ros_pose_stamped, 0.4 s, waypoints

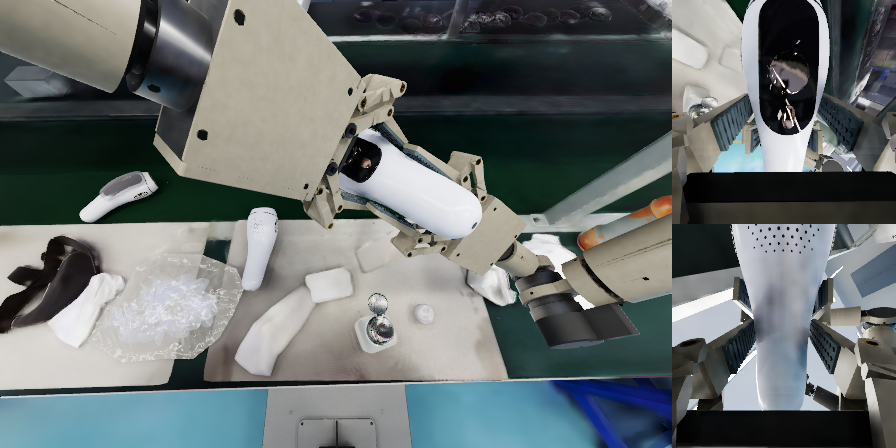R 514 -57 354, 10 80 59, -62 51 -59, 53. L 541 -45 337, 32 -57 -75, 64 -46 62, 65. Base. Head 0 63. Camera 383 0 526, 46 0 -89, -1 -100 0
right_pose: {position: {x: 0.5136, y: -0.0573, z: 0.3541}, orientation: {x: -0.412, y: 0.191, z: 0.273, w: 0.848}}
right_gripper: {position: 0.0533}
left_pose: {position: {x: 0.5409, y: -0.0452, z: 0.3365}, orientation: {x: 0.853, y: 0.387, z: 0.029, w: 0.350}}
left_gripper: {position: 0.0653}
base: {forward: 0.0000, left: 0.0000, turn_left: 0.000}
head: {pan: -0.001, tilt: 1.097}

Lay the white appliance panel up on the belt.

right_pose: {position: {x: 0.5132, y: -0.0558, z: 0.3526}, orientation: {x: -0.386, y: 0.192, z: 0.285, w: 0.856}}
right_gripper: {position: 0.0474}
left_pose: {position: {x: 0.5400, y: -0.0424, z: 0.3355}, orientation: {x: 0.863, y: 0.392, z: 0.032, w: 0.317}}
left_gripper: {position: 0.0239}
base: {forward: -0.0001, left: 0.0000, turn_left: -0.001}
